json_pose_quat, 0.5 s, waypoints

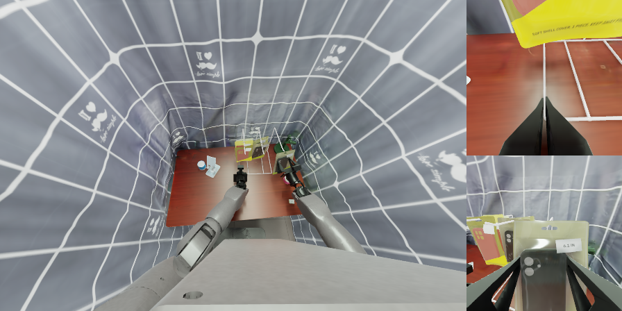R 540 -259 246, 96 28 5, 28 -96 1, 73. L 566 6 14, 82 0 -57, 0 -100 0, 4. Base. Camera 161 58 973, 50 0 -87, -1 -100 0
{"right": {"position": [0.540, -0.259, 0.246], "rotation": [0.096, -0.682, -0.102, -0.718], "gripper": 0.073}, "left": {"position": [0.566, 0.006, 0.014], "rotation": [0.001, -0.886, -0.001, -0.463], "gripper": 0.004}, "base": [0.000, 0.000, 0.000]}

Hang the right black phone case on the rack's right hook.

{"right": {"position": [0.552, -0.255, 0.245], "rotation": [0.096, -0.680, -0.101, -0.720], "gripper": 0.060}, "left": {"gripper": 0.000}}
